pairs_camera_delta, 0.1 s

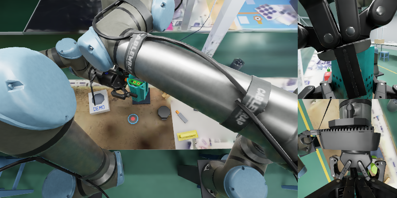R -109 -93 556, -11 61 78, 35 -72 61, 0. L -40 -44 587, 93 33 -16, -37 85 -38, 69. Camera 749, -1 -41 -91

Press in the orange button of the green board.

R: position x=+14 y=+6 z=-3 rotation rx=+0.0 ry=-0.1 rz=+0.0 | L: grip=-40
